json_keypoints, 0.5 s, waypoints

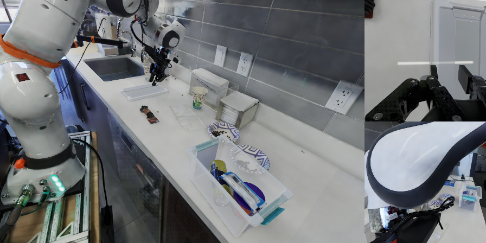R 435 463 98, -39 14 -91, -26 93 25, 35. Camera 188 -511 514, 36 74 -56, 92 -38 9
{"arm": {"points": [481.8, 446.4, 207.9, 442.6, 437.8, 91.5, 428.3, 488.8, 105.4]}}

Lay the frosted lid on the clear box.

{"arm": {"points": [462.5, 450.8, 164.5, 459.8, 454.3, 41.5, 445.9, 505.4, 55.5]}}
